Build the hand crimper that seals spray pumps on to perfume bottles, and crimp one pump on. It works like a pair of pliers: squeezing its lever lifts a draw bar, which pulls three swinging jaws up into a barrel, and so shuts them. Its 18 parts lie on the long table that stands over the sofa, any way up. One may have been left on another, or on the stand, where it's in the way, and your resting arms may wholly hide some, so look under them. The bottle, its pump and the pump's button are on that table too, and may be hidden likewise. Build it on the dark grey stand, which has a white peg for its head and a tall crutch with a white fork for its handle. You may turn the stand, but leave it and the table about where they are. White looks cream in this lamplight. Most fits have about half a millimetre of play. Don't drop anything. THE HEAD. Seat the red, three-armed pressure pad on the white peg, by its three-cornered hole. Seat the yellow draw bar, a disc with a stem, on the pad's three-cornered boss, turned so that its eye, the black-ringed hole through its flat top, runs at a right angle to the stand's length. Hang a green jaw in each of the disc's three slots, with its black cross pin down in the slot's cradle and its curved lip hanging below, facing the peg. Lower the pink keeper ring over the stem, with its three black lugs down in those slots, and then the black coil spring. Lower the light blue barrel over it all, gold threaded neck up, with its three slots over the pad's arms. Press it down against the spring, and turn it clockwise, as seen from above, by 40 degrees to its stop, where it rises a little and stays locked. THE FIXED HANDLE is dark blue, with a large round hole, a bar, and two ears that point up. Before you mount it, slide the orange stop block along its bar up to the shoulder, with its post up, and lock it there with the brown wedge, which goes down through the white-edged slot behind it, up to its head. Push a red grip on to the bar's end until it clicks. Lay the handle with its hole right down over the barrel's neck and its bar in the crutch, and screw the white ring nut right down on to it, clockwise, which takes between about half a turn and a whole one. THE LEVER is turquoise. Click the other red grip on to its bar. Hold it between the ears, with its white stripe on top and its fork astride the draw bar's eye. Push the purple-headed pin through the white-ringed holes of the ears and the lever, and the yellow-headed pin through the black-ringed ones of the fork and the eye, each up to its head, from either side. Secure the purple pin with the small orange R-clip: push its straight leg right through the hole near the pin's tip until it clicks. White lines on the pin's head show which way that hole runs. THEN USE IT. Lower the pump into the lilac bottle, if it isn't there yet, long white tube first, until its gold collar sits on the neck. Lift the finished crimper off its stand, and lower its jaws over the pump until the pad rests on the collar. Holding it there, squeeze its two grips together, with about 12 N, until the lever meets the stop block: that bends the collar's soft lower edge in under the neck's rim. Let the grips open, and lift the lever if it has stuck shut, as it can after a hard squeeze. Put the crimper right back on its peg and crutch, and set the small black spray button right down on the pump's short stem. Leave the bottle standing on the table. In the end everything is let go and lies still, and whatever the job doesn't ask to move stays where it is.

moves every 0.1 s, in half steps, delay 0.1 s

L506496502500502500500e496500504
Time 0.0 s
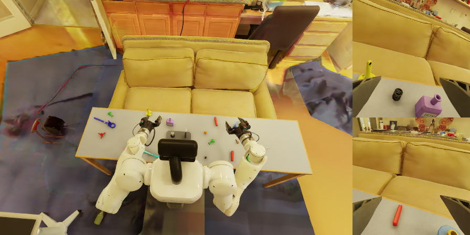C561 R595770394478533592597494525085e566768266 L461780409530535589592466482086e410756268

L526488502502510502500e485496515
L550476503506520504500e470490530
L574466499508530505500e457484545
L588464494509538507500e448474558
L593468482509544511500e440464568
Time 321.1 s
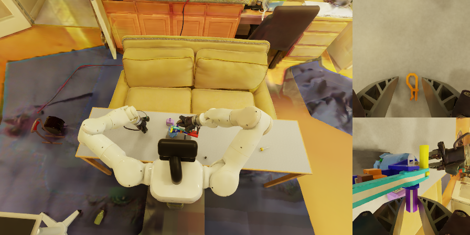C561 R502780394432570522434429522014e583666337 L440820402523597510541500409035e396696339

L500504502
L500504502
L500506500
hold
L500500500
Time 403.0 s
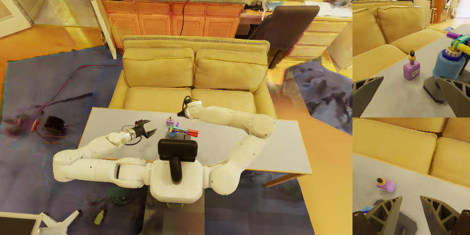C561 R516761403488586549597500524026e595680336 L459783391571542556562500422079e379695299

hold
hold
hold
hold
hold
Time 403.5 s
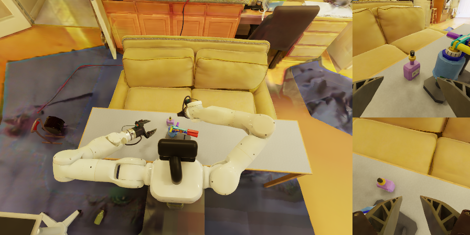C561 R516761403488586549597500524026e595680336 L459783391571542556562500422079e379695299

hold
hold
hold
hold
hold
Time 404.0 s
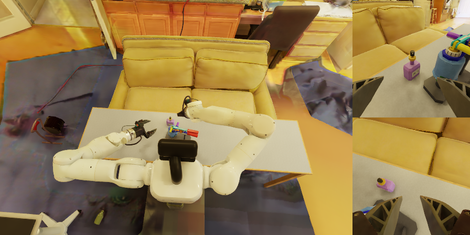C561 R516761403488586549597500524026e595680336 L459783391571542556562500422079e379695299

done
